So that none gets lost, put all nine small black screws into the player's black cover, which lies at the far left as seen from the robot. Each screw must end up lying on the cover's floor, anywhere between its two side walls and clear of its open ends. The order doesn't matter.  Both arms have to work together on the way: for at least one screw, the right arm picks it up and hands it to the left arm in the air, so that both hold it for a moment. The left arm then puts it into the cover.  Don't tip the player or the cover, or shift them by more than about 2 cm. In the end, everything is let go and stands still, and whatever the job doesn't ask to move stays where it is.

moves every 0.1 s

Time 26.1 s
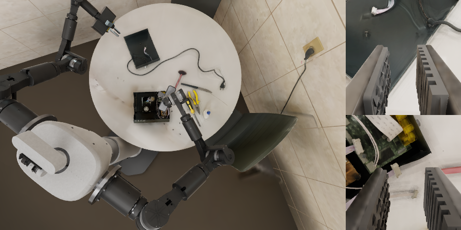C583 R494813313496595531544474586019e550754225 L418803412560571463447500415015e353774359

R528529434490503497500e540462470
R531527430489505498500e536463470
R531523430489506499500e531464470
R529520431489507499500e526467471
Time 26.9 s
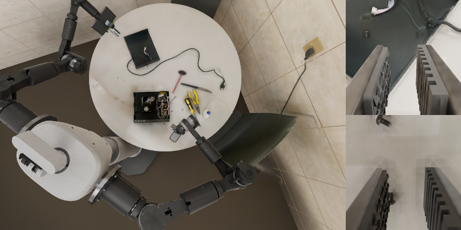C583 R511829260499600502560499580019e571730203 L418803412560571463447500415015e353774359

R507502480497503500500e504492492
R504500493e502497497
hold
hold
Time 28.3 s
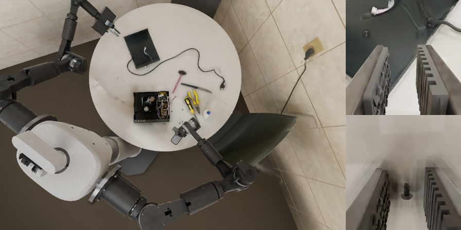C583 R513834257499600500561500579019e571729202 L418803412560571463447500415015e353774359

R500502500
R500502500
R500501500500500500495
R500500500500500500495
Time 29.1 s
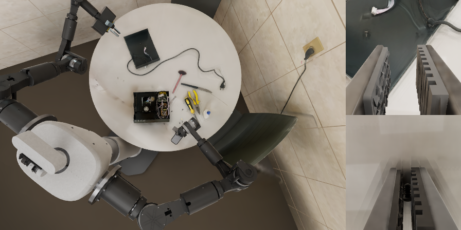C583 R513834258499600500561500579005e571729203 L418803412560571463447500415015e353774359

hold
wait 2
R499494500500500500505
R500488500
R500486500
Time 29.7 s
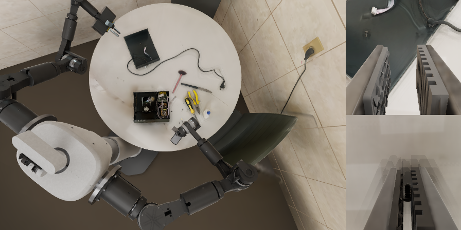C583 R512832257499600500561501579004e571728203 L418803412560571463447500415015e353774359

R500486501e501485503
R501490501e501486504
R502489501
R501487501
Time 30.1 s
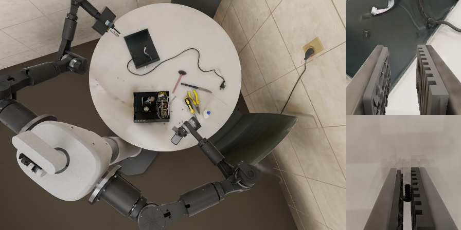C583 R513827257499600500561501579004e572722203 L418803412560571463447500415015e353774359

R501486501
R501485501
R500489501
R501495501e500491504
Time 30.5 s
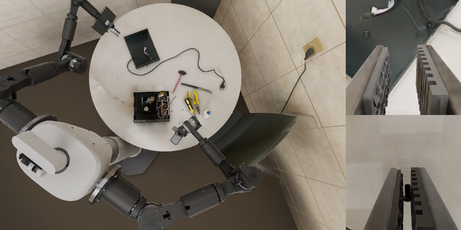C583 R513822257499600500561500579004e572719203 L418803412560571463447500415015e353774359

Re499493504
hold
hold
hold
R498501509501500500500e498502505
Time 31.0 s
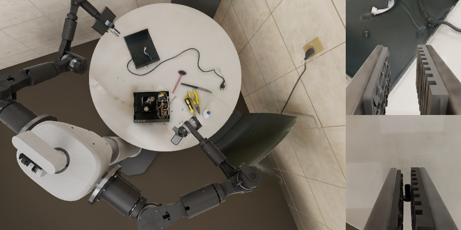C583 R513821258499600501561500579004e572719204 L418803412560571463447500415015e353774359

R492501535506500501500e494509515
R484500569513500502500e488518526
R473497598519501503500e480527537
R461490619523503506500e471536545
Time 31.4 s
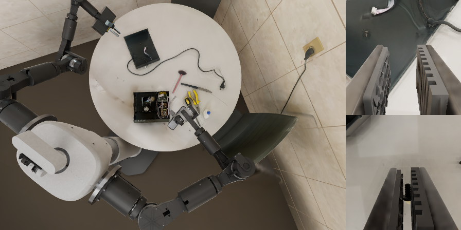C583 R506820292497597524563484576004e565727216 L418803412560571463447500415015e353774359

R451481632525505509500e461543550
R445475635526507511500e450548552
R441470631525509513500e440550551
R443470619521511515500e431549547
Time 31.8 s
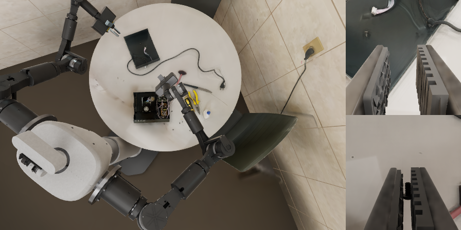C583 R487808350489579560576468557004e545746236 L418803412560571463447500415015e353774359

R446475605518514517500e423547541
R451485586514515518500e420541533
R453502565508514518500e418534526
R455516547503513517500e421527520
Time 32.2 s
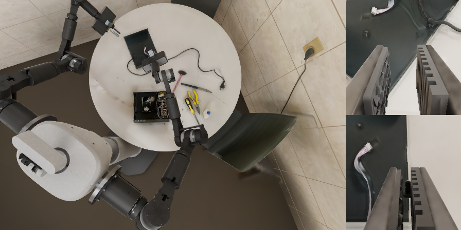C583 R470804385488563577592478532004e513761249 L418803412560571463447500415015e353774359

R454526530500511516500e426519514
R454532516497509514500e436513509
R457532506496507512500e447507506
R463524501497504509500e461503503
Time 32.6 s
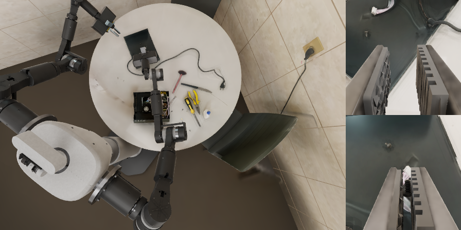C583 R455816392487563577598496520004e489767253 L418803412560571463447500415015e353774359

R476515499498502505500e477501502
R489505499e490500501
R497500500
hold
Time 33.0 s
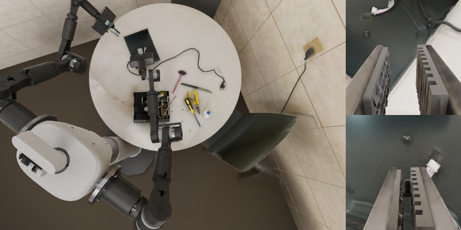C583 R451819392486563576598500519004e484767253 L418803412560571463447500415015e353774359

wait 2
R497505500500500500490
R496511500
R496512499
R496511499
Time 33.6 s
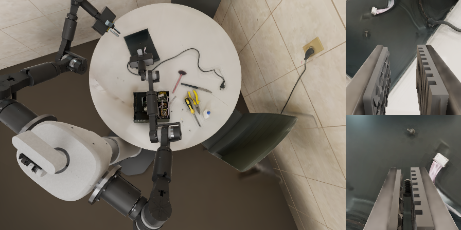C583 R449823392486563576598500519004e483767254 L418803412560571463447500415015e353774359

R496510499e502495503
R497508499500499500496e503494503
R499506500
R500506500
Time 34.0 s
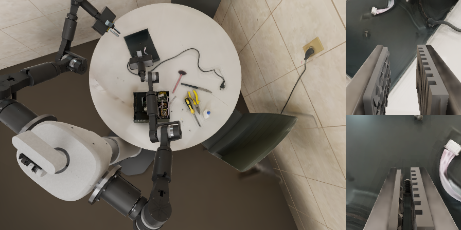C583 R448827391485564576598500519004e483766254 L418803412560571463447500415015e353774359

R500507500
R499506500
R499504500
R500503500
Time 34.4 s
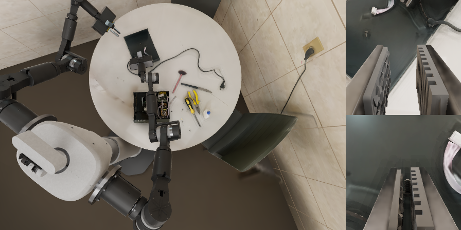C583 R448829391485564576598500519004e482766255 L418803412560571463447500415015e353774359

R500503500
R500502500500500500515
R500500500500500500515e503496502
R500500500500500500506e503496502
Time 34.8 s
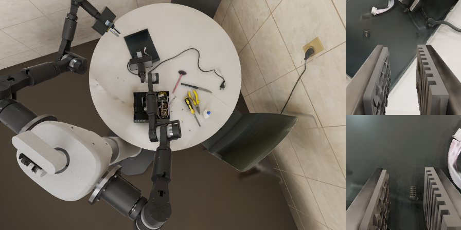C583 R447829391485563576598501519019e482765255 L418803412560571463447500415015e353774359

hold
hold
hold
R500494500
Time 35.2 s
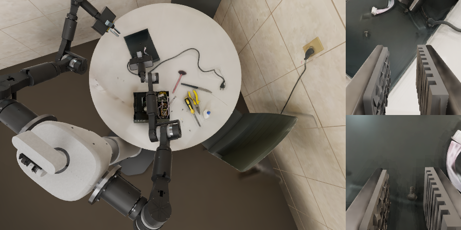C583 R447829391485563576598500520019e482765255 L418803412560571463447500415015e353774359

R500488500
R501485501
R501492500
R500498500
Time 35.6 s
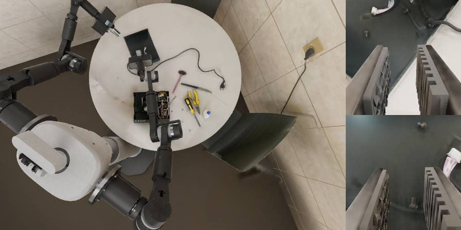C583 R447824392485563576598500520019e484765255 L418803412560571463447500415015e353774359

hold
hold
R502499500500499499500e502498501
R505497500500497497500e507497501
R511494500501494493500e512497501
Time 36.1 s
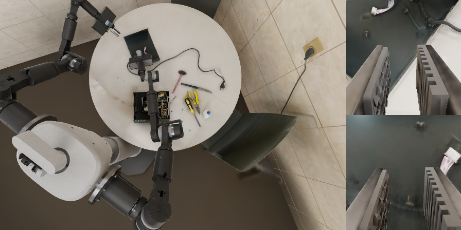C583 R448824391484564575597497523019e486764255 L418803412560571463447500415015e353774359

R516490499501491489500e519496500
R520489497501489486500e525494500
R524487495502486484500e530492500
R527488491501484482500e536490498
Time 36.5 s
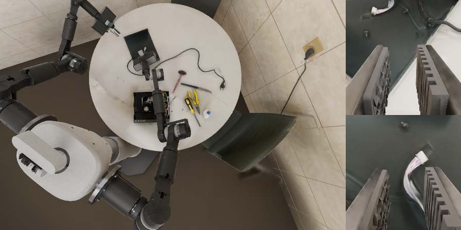C583 R456819389483566573588476541019e497762255 L418803412560571463447500415015e353774359

R530490486500482479500e539487498
R531492481499479478500e542484497
R532496474497478477500e544481495
R536499468496477476500e546478493
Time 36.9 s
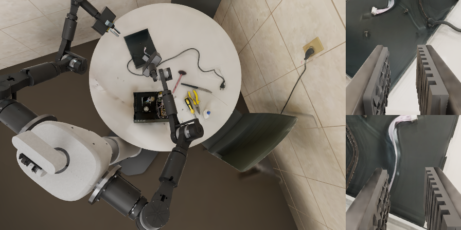C583 R465817381483573567562455564019e512757253 L418803412560571463447500415015e353774359

R538503462494475477500e547475491
R542507455492475477500e547472488
R544509448491475478500e546470486
R546511442489475480500e544469483
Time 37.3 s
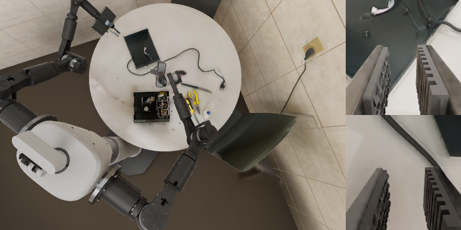C583 R482821357486586548509452587019e532744248 L418803412560571463447500415015e353774359

R549512438488475482500e541468482
R549511435486477484500e538468480
R549509433486479486500e534469480
R546506434486480489500e531470479
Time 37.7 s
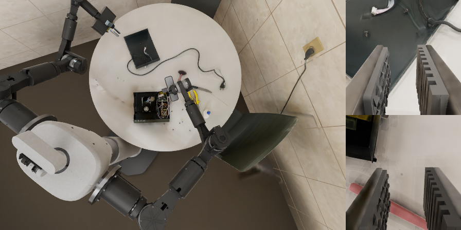C583 R500826328493597525467474591019e547732240 L418803412560571463447500415015e353774359

R543505435486483491500e527472480
R537502441487486494500e522475481
R532500448488488495500e518479483
R526499457490491497500e514483486
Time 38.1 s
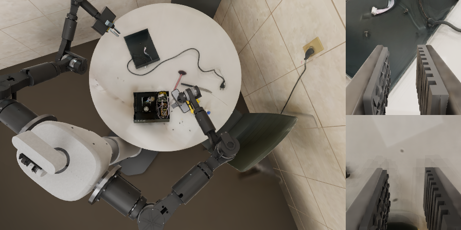C583 R513827304498600505446495584019e556722233 L418803412560571463447500415015e353774359

R518499468493494498500e510487489
R512499483497497499500e506492493
R505500494e502497497
R502500498
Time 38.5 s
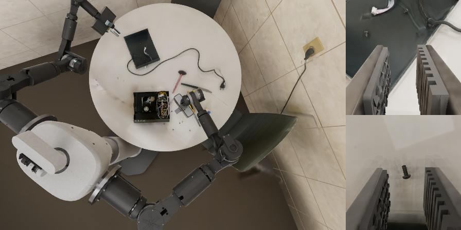C583 R517827297499600500442499582019e559719230 L418803412560571463447500415015e353774359

hold
hold
hold
R501504501
R501507502
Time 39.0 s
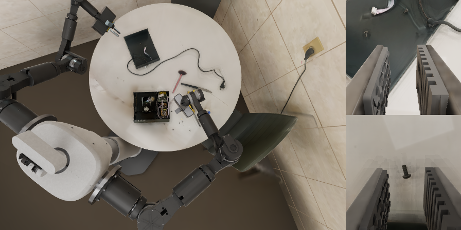C583 R518827297499600500442499582019e559720230 L418803412560571463447500415015e353774359

R500511501
R500514500
R499514499
R500508499
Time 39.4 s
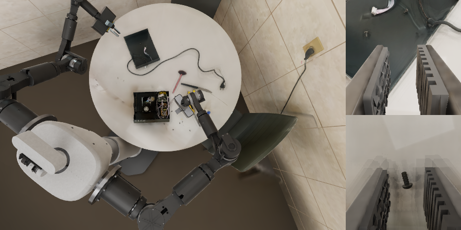C583 R518832297499600500443499582019e558722230 L418803412560571463447500415015e353774359

R500505499
R500505500
R500505500
R500504500
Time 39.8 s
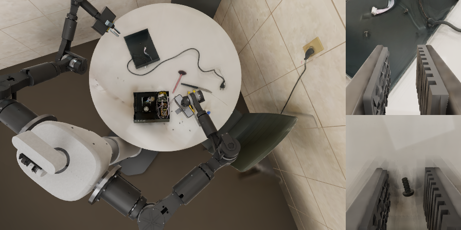C583 R518834298499600500443499582019e558723231 L418803412560571463447500415015e353774359

R499503500
R499502499
R500502499499500500495
R500501500499500500495
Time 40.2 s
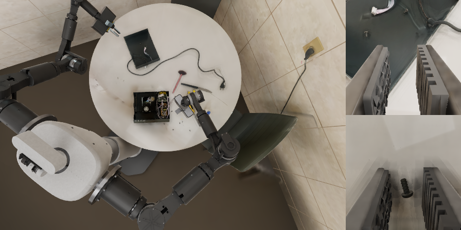C583 R518834298499600500443499582016e557724231 L418803412560571463447500415015e353774359

R500501499500500499492
R500500499500500500493
R500500499500500500494
R500501499500500500495
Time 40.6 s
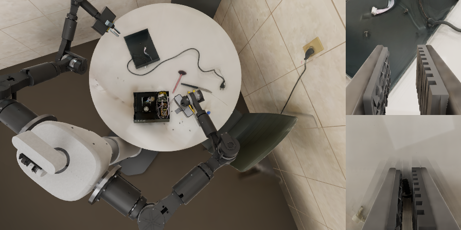C583 R517834298499600500442499582005e557724231 L418803412560571463447500415015e353774359

R500500499500500500495
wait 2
R500500500500500500505
R500494500
R500488500
R501486500
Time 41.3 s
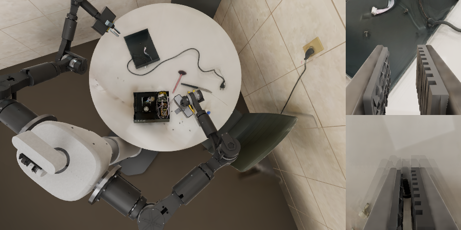C583 R517832297499600500442499581005e558722231 L418803412560571463447500415015e353774359

R501486500
R501485501
R501485501
R501487501
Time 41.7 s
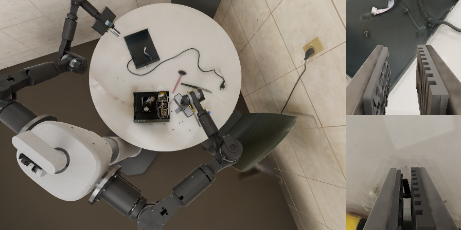C583 R517826297499600500442499581005e559719230 L418803412560571463447500415015e353774359

R501493501
hold
hold
hold
R498501504e498502502
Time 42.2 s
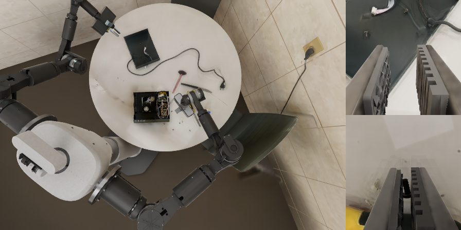C583 R518824298499600500442499582005e559718230 L418803412560571463447500415015e353774359

R493501515503503500500e495505506
R486501530507507502500e492510509
R478499543510509503500e488516513
R471498554512512504500e483521517
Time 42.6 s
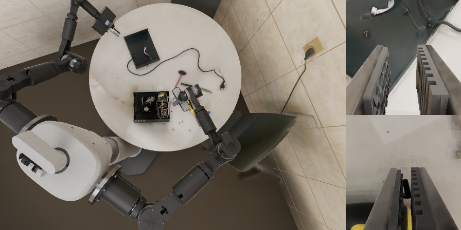C583 R512824312498599512453488587005e555723234 L418803412560571463447500415015e353774359

R463497563514515507500e478525520
R458494569515518509500e473528521
R455491571515520512500e469531522
R452489572515522515500e465533521
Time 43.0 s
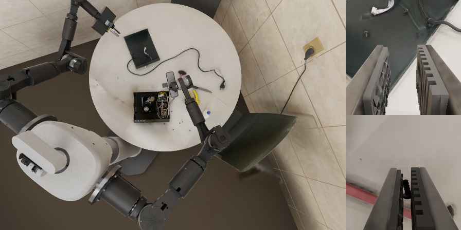C583 R496820343491592537484462591005e543734243 L418803412560571463447500415015e353774359

R452488569515524517500e461534520
R452487566514526520500e458534518
R455489559511526522500e455533517
R458492553509526523500e452531515
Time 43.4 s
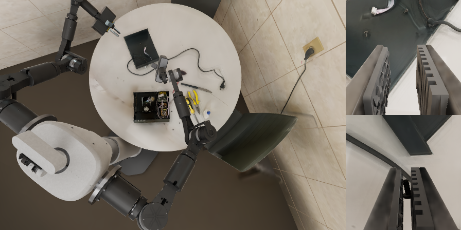C583 R479814372486579560534447578004e526748250 L418803412560571463447500415015e353774359

R459496546508526524500e451529512
R463501537505525525500e451526509
R466507529503523525500e452523507
R468511523502522524500e454520505
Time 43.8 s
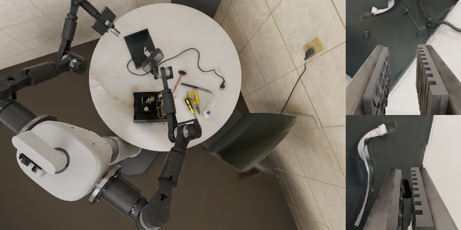C583 R467814388485568572576462552004e506758254 L418803412560571463447500415015e353774359

R470514517500521522500e456516503
R470517510499518521500e460513502
R471517505499515519500e465511500
R475517502498513516500e470508500
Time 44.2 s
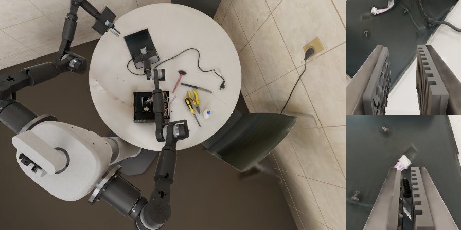C583 R457821393486564576595487528004e491763255 L418803412560571463447500415015e353774359

R478515500497510513500e475505500
R482511499498507510500e482503500
R489506499499504506500e490502499
R495503499e496501500
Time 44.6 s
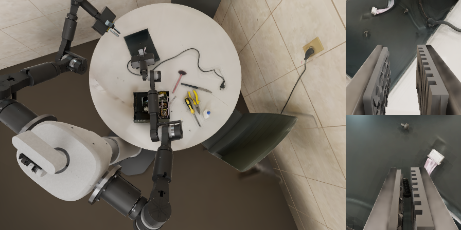C583 R451824393485564576598500520004e484765255 L418803412560571463447500415015e353774359

R498501499
hold
hold
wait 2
R500503501500500500490
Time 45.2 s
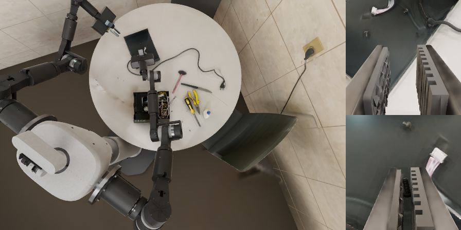C583 R451825393485564576598500519004e484765255 L418803412560571463447500415015e353774359

R499505501
R499506500
R499506500
R500506500
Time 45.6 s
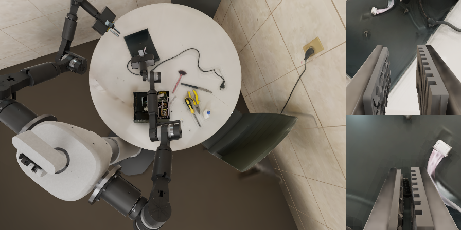C583 R451828393485564576598500519004e483764256 L418803412560571463447500415015e353774359

R500504500
R499503500
R499503500
R500502500500500500514
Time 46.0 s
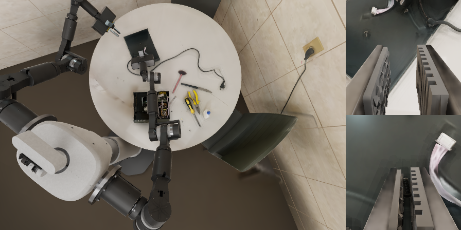C583 R450829393485564576598500519008e482764256 L418803412560571463447500415015e353774359

R500501500500500500514
R500500500500500500506
hold
hold
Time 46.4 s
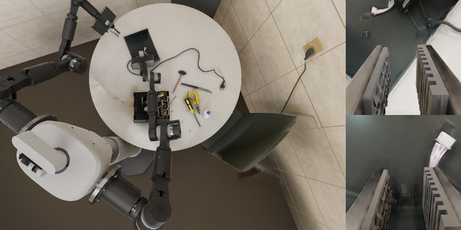C583 R450830393485564576598500519018e482764256 L418803412560571463447500415015e353774359

hold
R500494500
R500488500
R500485500e510498500
R501492500e508497501
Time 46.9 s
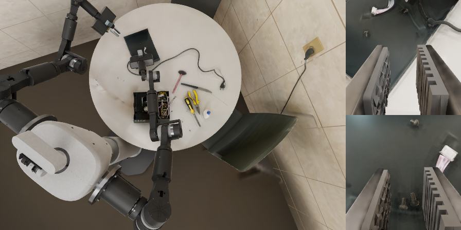C583 R449825393484564576598501519018e484764256 L418803412560571463447500415015e353774359

R502498501
hold
hold
R502497500e503500500
R507488501e510499500
